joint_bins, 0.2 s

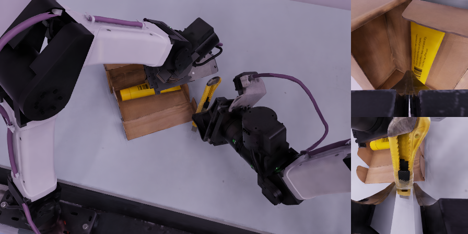R joints 51 105 33 56 5 28, 280 45 73, 67 69 -27, 56 -71 -42, 25. L joints -33 111 71 -35 -29 28, 362 189 53, 46 28 -84, -70 -48 -54, 0. Camera -112 3 723, 49 13 -86, 25 -97 0

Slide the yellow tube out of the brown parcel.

128 128 128 128 128 128 0 131 133 128 134 129 132 0
